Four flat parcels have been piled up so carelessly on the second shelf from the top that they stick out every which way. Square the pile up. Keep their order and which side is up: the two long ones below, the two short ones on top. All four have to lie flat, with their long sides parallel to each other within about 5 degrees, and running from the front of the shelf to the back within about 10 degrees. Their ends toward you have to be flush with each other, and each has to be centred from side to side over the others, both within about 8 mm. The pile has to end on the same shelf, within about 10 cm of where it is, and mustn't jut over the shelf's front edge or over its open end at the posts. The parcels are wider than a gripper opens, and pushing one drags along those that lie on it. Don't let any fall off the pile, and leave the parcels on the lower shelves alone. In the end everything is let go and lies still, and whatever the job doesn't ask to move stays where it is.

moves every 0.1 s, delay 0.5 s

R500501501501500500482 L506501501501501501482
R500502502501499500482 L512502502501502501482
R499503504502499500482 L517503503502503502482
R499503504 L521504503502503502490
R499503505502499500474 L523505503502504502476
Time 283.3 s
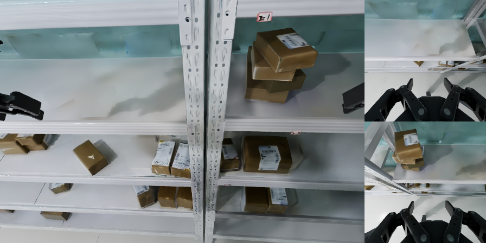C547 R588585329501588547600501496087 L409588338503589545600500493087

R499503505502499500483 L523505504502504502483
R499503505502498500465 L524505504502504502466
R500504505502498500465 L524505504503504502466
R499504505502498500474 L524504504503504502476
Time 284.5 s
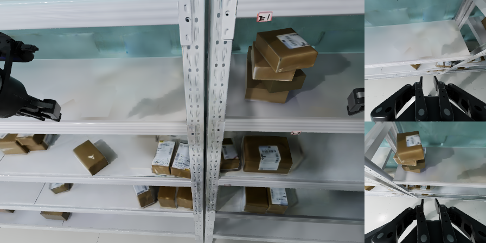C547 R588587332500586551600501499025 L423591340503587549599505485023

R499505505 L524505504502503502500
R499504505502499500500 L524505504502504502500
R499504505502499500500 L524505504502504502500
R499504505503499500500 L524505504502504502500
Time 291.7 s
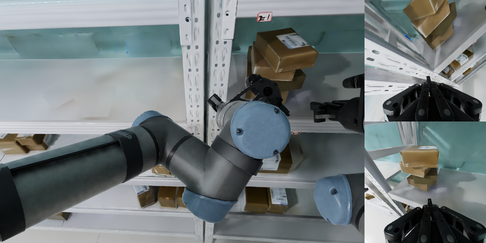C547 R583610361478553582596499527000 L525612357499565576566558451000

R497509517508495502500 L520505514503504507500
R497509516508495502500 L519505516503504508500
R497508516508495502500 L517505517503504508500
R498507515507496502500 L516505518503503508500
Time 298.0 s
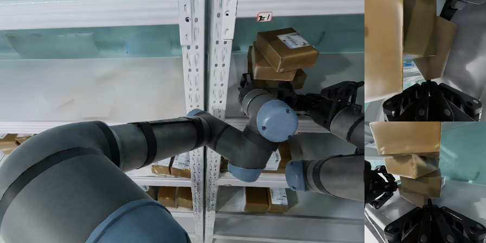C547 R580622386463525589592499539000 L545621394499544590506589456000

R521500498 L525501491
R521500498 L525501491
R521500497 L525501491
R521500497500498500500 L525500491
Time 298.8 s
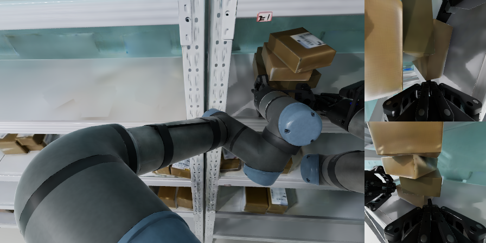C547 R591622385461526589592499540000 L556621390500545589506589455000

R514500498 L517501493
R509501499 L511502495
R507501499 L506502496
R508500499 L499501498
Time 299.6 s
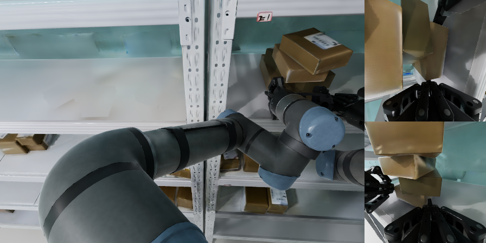C547 R600622384460526588591499541000 L565621387501545589505589455000

R514498503 L496496479498492481500
R514498503500497500500 L497496477498492479500
R514498503 L498497476497491478500
R515497504499497500500 L498496475497491478500
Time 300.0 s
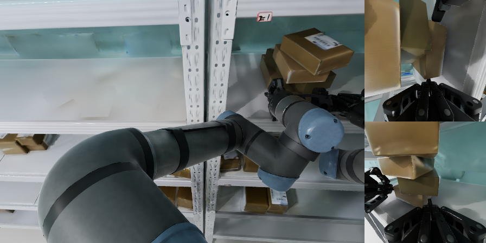C547 R602622384460525588591500542000 L564622387501545589507589455000

R516496504499497500500 L499496476497491478500
R513497503 L499496481498493483500
R512494503499497500500 L501494483499493482500
R511491503499497500500 L503492484500493482500
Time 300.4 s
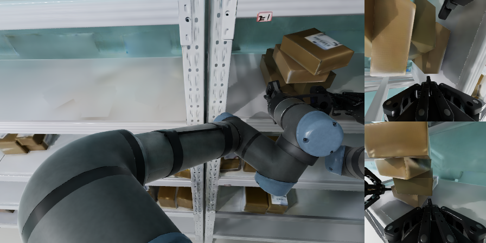C547 R605621385458525587590500543000 L563621383503546589522586454000

R509486502499496500500 L506488486501492480500
R507483502499496500500 L509484487502491478500
R505479501500496500500 L510481489502491477500
R503477501500496500500 L511480490503491477500
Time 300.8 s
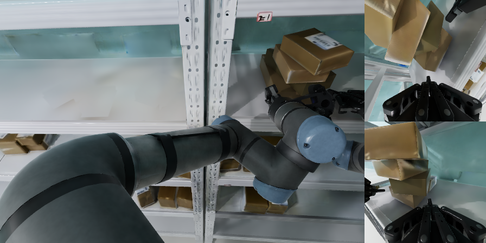C547 R609620386456526586589500545000 L562621377504548588541579455000

R502476501500496500500 L512477491503491476500
R502476501500496499500 L512477492503491476500
R501481501500497499500 L509482494502493482500
R501486500 L506487495502495488500
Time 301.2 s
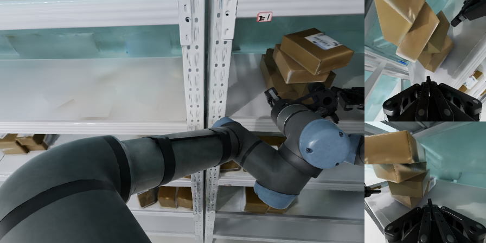C547 R611618386454527585588501548000 L563619375506546588554573458000

R500491500 L504492497501498493500
R500495500 L502495498501499496500
R500497500 L501497498
R500497500 L501498499
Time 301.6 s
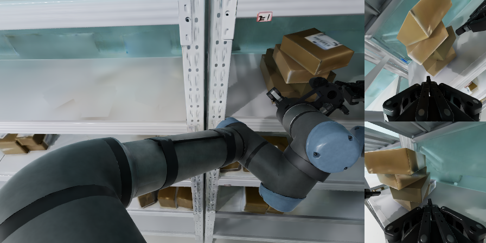C547 R612613387451527583586501551000 L566614373508543590570561464000

R500498500 L501499499
hold
hold
hold
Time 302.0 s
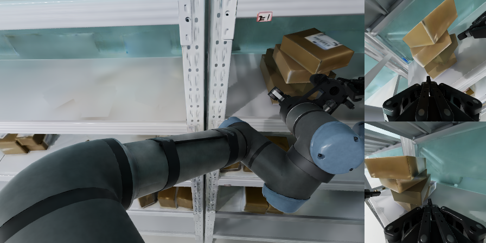C547 R612611387450527582586500552000 L567612372508542591576556467000

hold
hold
R499500501 L504500503500498495500
R498500502 L509499506501496490500
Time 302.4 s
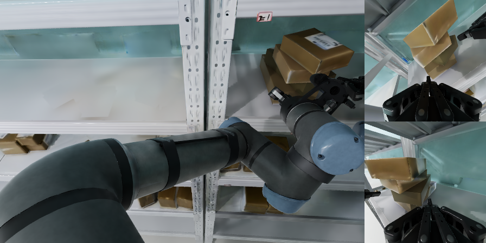C547 R612610387450527582585500552000 L567612372509541591577555467000

R498500503 L513499509501495485500
R497500505500499501500 L517500511502493481500
R496500506 L518500512502493479500
R495500507 L519501513502493478500
R495501507 L519501513502493478500
R495501507 L519501513502493477500
R495501507 L520501513502493477500
R496501507499499500500 L519500513502493477500
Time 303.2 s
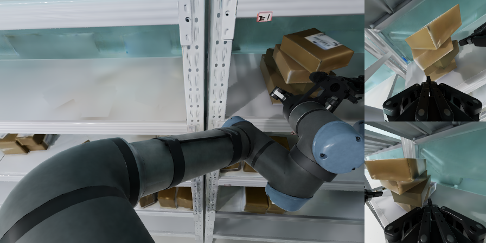C547 R612610387450527582585500552000 L570611373510539591583547471000

R494502504 L518501511501495483500
R491502502 L517501509501497488500
R490502499 L515501507500498493500
R489501498 L513501506500499497500
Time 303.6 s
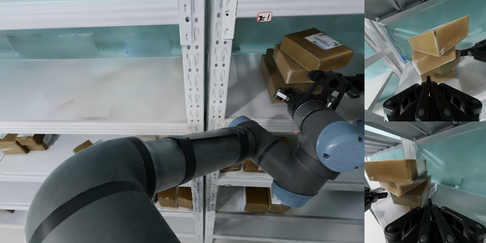C547 R611609389449527582585500553000 L574611376511536593592531477000

R489500497 L507500505
R490499497500502500500 L502500505500501500500
R489499497500503500500 L495501506
R487499497500504500500 L490501508500503500500
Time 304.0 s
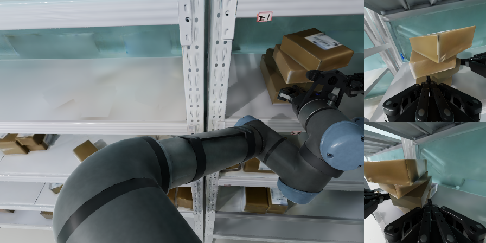C547 R609609390449527581585501553000 L579610379513533594597515481000

R485499496500505500500 L486501509500504500500
R483500496500505500500 L484501509500505500500
R482500496500505500500 L484501509500505500500
R482500496500505500500 L484501509500505500500
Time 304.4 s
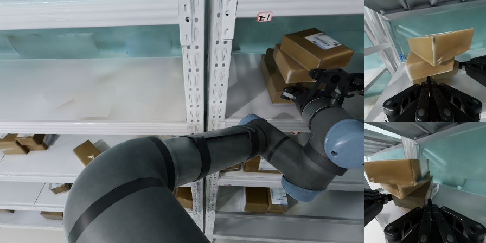C547 R607609389449527582585501553000 L581610380513533594597514482000

R482500495500505500500 L484501509500505500500
R482500495500506501500 L484501508500505500500
R482500495500506501500 L484501508500504500500
R481501495500506501500 L484501508500504500500
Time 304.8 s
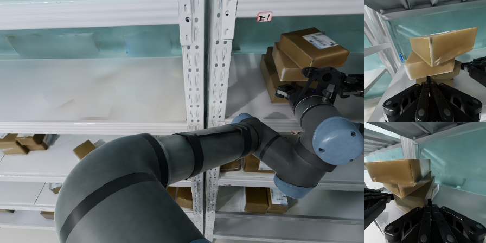C547 R604609389453527584588500548000 L577610382516533593597514479000

R484501496500504500500 L487501507499504500500
R487502497499503500500 L490501506499503500500
R491502498 L492502504
R495502498 L494502502
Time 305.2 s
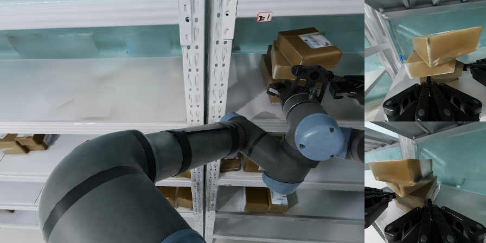C547 R601609388457527586590500544000 L574610384519532593596514475000

R502501499 L491502501
R508501499 L487501501
R509500496500501500500 L483501502500499499500
R508499494 L480499503
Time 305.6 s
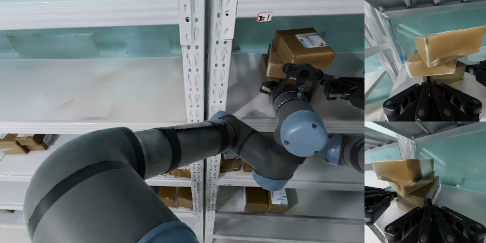C547 R598609387461527588592500540000 L570610386522533592595514473000

R505499492501503501500 L478499503500498498500
R502498490501503501500 L478498503500497498500
R501497488501503501500 L477498503499496497500
R500497488500503501500 L477498503499496497500
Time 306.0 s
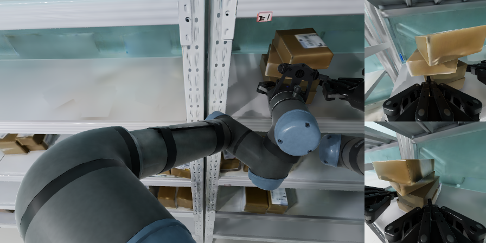C547 R598609386461527588592501540000 L568611386523533592595514472000

R499496487500503501500 L477498503499496497500
R499496487500504501500 L476498503499496497500
R498494485501504501500 L478496503499496497500
R497492485501505501500 L479494503499495497500
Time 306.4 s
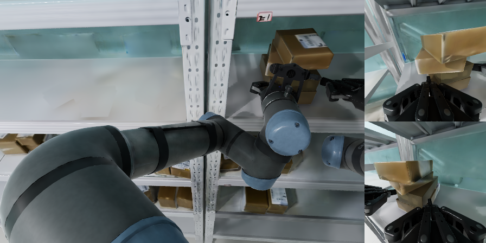C547 R599608384463526589592501538000 L563611387522533592595513473000

R497493488501504500500 L484495503500496497500
R496491489501504500500 L487492503500495498500
R495489490501504500500 L489489504499495498500
R494487490501504500500 L491485504499494498500
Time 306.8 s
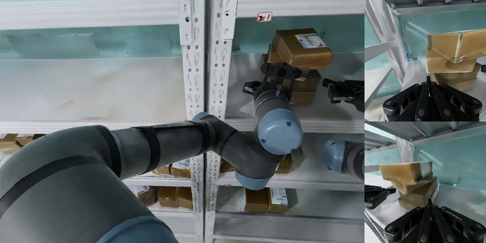C547 R599607382465526590593501536000 L558610387520533592596510476000

R493486490501504501500 L492481504499493497500
R492485490501504501500 L492479505499493497500
R492485491501504501500 L493478504499493497500
R492485491501504501500 L494478504499493497500
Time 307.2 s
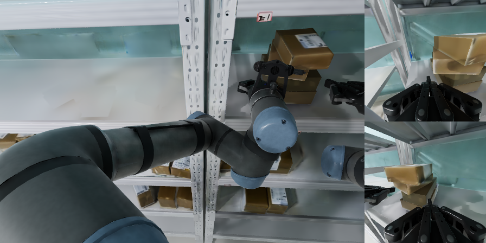C547 R599605379468525591595501533000 L554609388517533593597508479000

R492485491501504501500 L494477504499493497500
R494489493 L495482503500494498500
R496493496 L497488502500496498500
R498497498 L498492501
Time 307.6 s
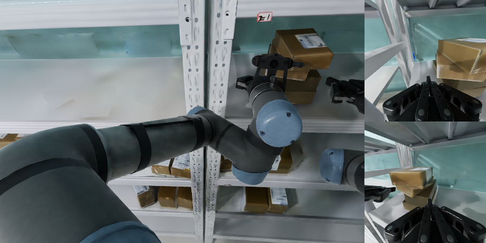C547 R597601376472523593596501529000 L552604389512534593599506485000

L499496501
L499497501
L500498500
hold
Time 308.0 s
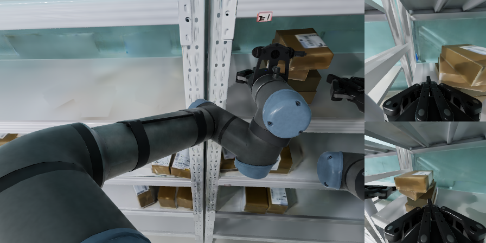C547 R595597374474522594597501526000 L551600390508534594599503490000

hold
hold
hold
hold
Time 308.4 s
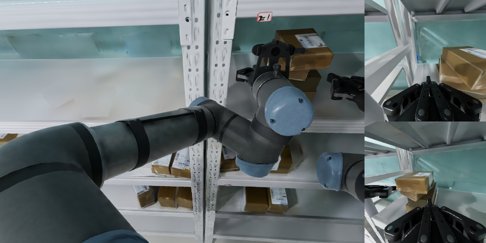C547 R595597374475522594597502526000 L551599390508534594600503491000

hold
R496500503 L502500502500501500500
R492500506501500500500 L503500504500503499500
R489500508502501500500 L505500506500504499500
R486500511503501501500 L505500508500505499500
R485500512503501501500 L506500508500506499500
R484500512503501501500 L506500509500506498500
R484500512503501501500 L506500509500506498500
R484500512503502501500 L506500509500506498500
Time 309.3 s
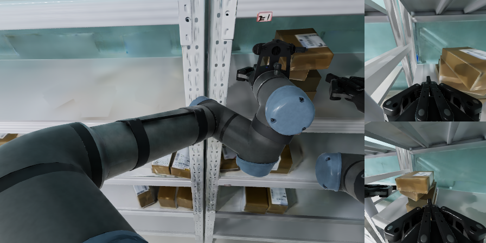C547 R594597375475522594597502526000 L551599390509534594599502490000

R485500511503501501500 L508501506500505499500
R485501509 L510501503500503499500
R487500507 L511502500
R488500506 L511502498
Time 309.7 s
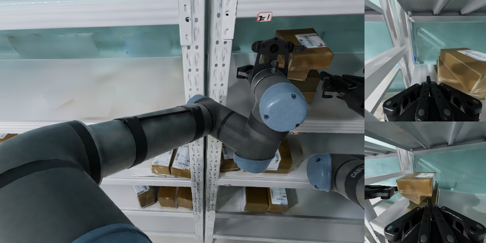C547 R591597377475520595597502525000 L552598391513534593599501486000

R494499505 L512502497
R499499504 L511501497
R506499505500498500500 L512502496
R511498505500497500500 L515502495
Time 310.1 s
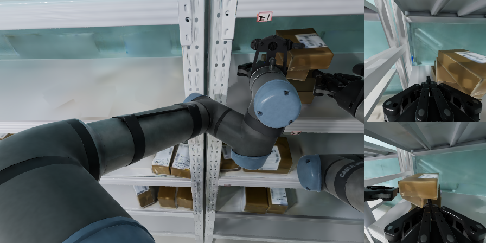C547 R587597380476517596597502524000 L554598393518534593598500482000

R515499506500496500500 L517503494
R517499506500495500500 L518503494
R518499506500495500500 L519503494
R518500506500495500500 L519503494
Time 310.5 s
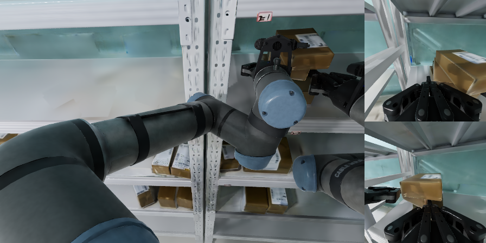C547 R585597381476517596597502524000 L557597392518533593598499481000

R519500506500495500500 L519503494
R519500506500495500500 L519503493
R519500506500495500500 L519503493
R518500506500495500500 L519503493
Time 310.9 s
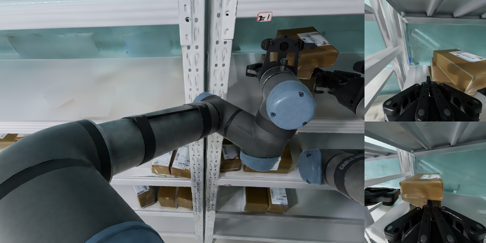C547 R589597382474517595596502526000 L560597391518533593598499482000

R515500505500496500500 L517504494
R512500504500497500500 L514505496
R509501503 L509505497
R506501502 L505505498
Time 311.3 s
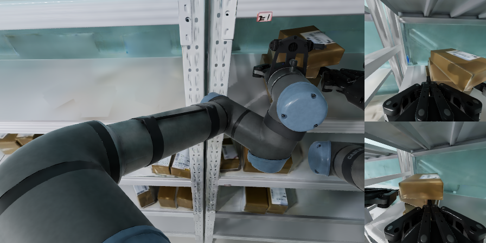C547 R593597383470517594595502530000 L564597389518533593598499482000

R509501501 L497505499
R513500500 L491504500
R516500501500498500500 L491503495501500500500
R519499501 L491501490502499500500
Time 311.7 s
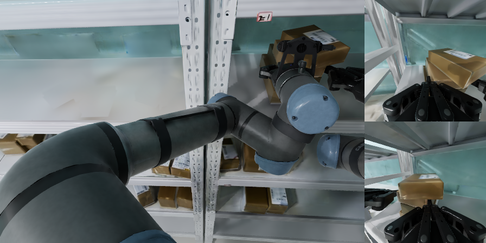C547 R597597385467517593594502533000 L568597388518533593598499482000

R519499502501497499500 L494498485503499500500
R519499502501496499500 L496497481504499500500
R519499502501496499500 L498497479504500500500
R519499502501496499500 L499497478504500500500
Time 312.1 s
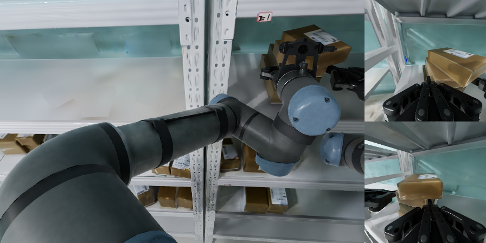C547 R599597385466517592594502534000 L568598387518533593598499481000

R520498502501496500500 L500496478504500499500
R520497503501496500500 L500495479504500499500
R516498502500496500500 L500496484503500499500
R514494502500496500500 L502494485503500500500
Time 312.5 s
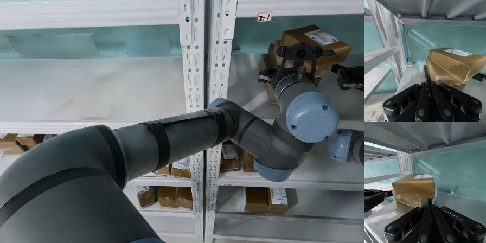C547 R604597385464517592593502537000 L566597384517531593598499482000

R512491501500496499500 L503492486504500500500
R510487501501496499500 L505489487504501500500
R508484500501496499500 L506486488504501500500
R506481500501496500500 L507484489504502500500
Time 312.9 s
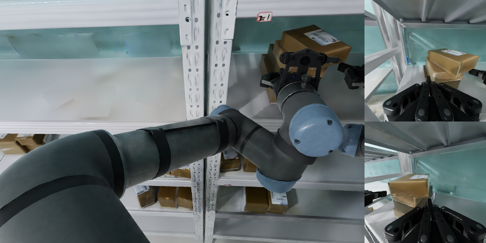C547 R608596385461517591592501539000 L566596379518528594598499482000

R505480500501496500500 L508483490504502500500
R504479499501496500500 L509481490505502500500
R504477499501496500500 L509481490505502500500
R503482499 L507485493504501500500
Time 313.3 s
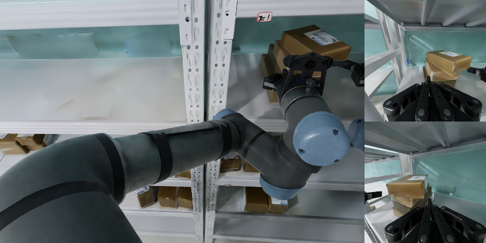C547 R611595386458517589591501542000 L567594376518525595598500482000

R502487499 L505491495
R501492499 L503495497
R501495499 L502499499
R501497500
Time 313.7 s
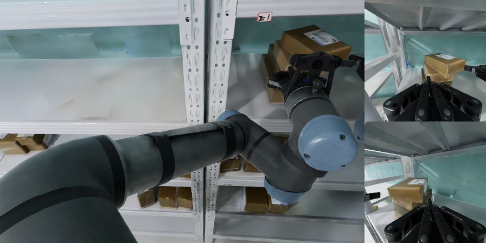C547 R612591386455516588589501545000 L569590373519522596598500480000

L501502500
L501502501
L500502501
hold
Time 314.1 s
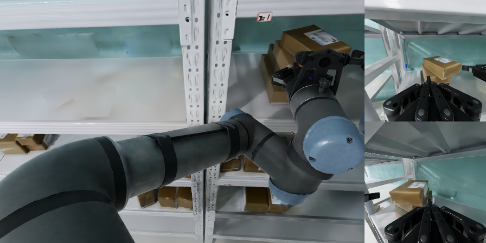C547 R612587386453516587588501547000 L570587372520519596598500480000

hold
hold
hold
hold
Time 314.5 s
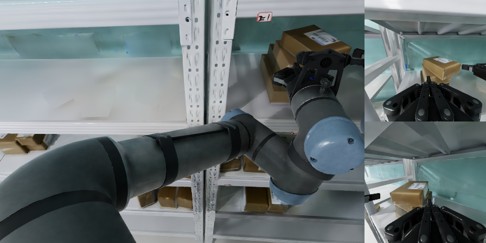C547 R612586386453516587588501548000 L570587372520519596598501480000

R498502501 L503500503
R497501503 L508501506500501499500
R496500504 L512501509
R495500506 L515500511501502499500
R495499506 L516500512
R495498507500499500500 L516500513501502499500
R495498507 L516500513501502499500
R495498507 L517500513502502499500
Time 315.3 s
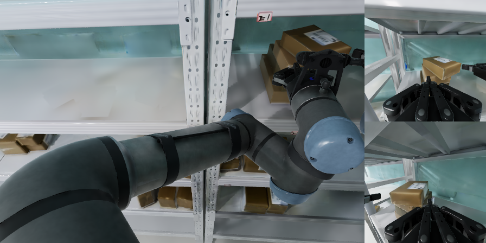C547 R612587386453516587588500547000 L571587372520519596598501479000

R493499504 L516500511
R491499502 L516500509
R490498500 L514499506
R489498498 L513499505
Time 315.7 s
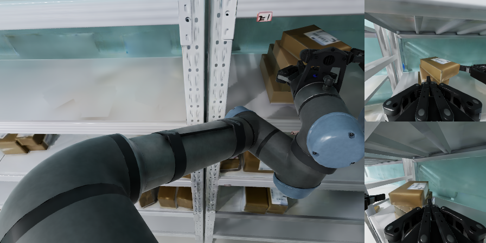C547 R611587387453516587588501547000 L575588375522518596598500478000

R489496497 L507498504500501500500
R489496497 L501498504
R488496498501501500500 L494498506500502501500
R486496498 L489498509500503501500
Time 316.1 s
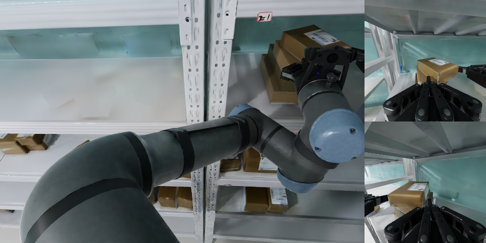C547 R609587388453516587588501548000 L579588378523517596597500477000

R484497498501502500500 L484498510500503500500
R483497497500503500500 L482498511500503500500
R482497497500503500500 L482498511500503500500
R482497497500503500500 L482498511500503500500
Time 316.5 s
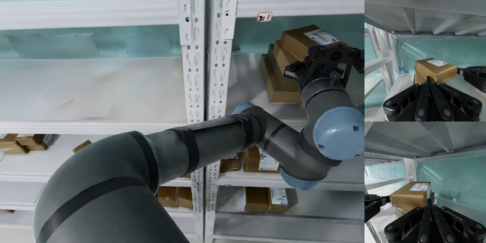C547 R607587388453516587588501548000 L580588379524517596597500476000

R481498497500503500500 L482498511500504500500
R481498497500503500500 L481498511500504500500
R484498497 L485498509500503500500
R487498497501502500500 L488498507
